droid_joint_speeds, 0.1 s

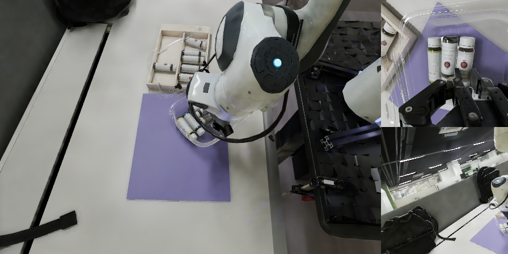R joints -15 28 21 -142 -92 155 56, 424 49 32, 20 -28 -94, -54 77 -35, 22. Camera 452 351 566, 3 -45 -89, -100 -7 0

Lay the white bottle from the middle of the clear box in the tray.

[-0.06, -0.20, 0.04, -0.14, 0.12, 0.09, -0.12, 1.00]
